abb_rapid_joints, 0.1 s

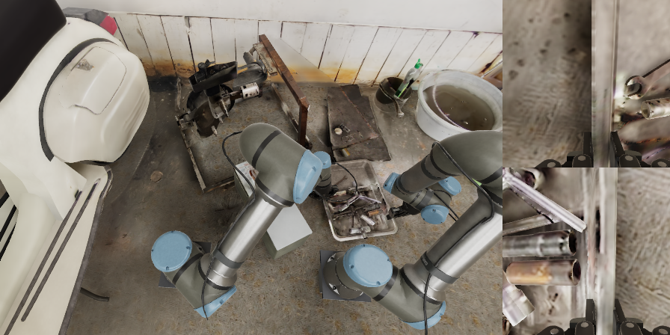R joints -123 -129 -127 -27 100 -47, 292 -571 36, -6 26 -96, 20 -94 -27, 16. L joints -129 -141 -103 -21 74 -51, 359 -273 34, -8 -28 -96, 21 -94 25, 17. Camera -161 48 1202, 49 2 -87, 7 -100 1
T_ROB_R: MoveAbsJ [-123.1,-128.8,-127.2,-26.7,100.1,-46.8], vmax, fine, tool0;
T_ROB_R: g_MoveTo 16.4;
T_ROB_L: MoveAbsJ [-129.0,-140.8,-102.9,-21.4,74.0,-50.7], vmax, fine, tool0;
T_ROB_L: g_MoveTo 17.2;

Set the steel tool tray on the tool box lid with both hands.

T_ROB_R: MoveAbsJ [-123.2,-126.1,-127.5,-28.9,100.0,-46.8], vmax, fine, tool0;
T_ROB_R: g_MoveTo 0.0;
T_ROB_L: MoveAbsJ [-129.1,-138.5,-103.4,-23.0,74.0,-50.7], vmax, fine, tool0;
T_ROB_L: g_MoveTo 0.0;
